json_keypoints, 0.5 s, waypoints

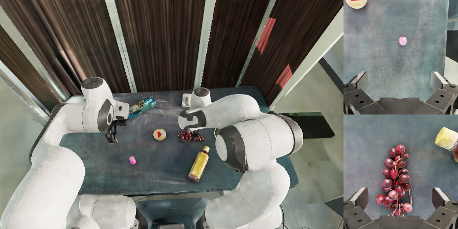R 478 -131 113, -1 0 -100, -100 7 1, 85. L 331 253 323, 0 0 -100, -100 -3 0, 85. Camera -113 -12 1111, 57 1 -82, 2 -100 -1
{"right": {"points": [478.9, -131.1, 233.5, 530.5, -135.0, 113.1, 425.8, -127.7, 113.8]}, "left": {"points": [331.2, 253.6, 442.9, 278.9, 251.9, 322.9, 383.8, 254.5, 323.0]}}

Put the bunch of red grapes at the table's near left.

{"right": {"points": [488.9, -129.5, 165.9, 541.4, -129.1, 45.9, 436.5, -129.9, 45.8]}}
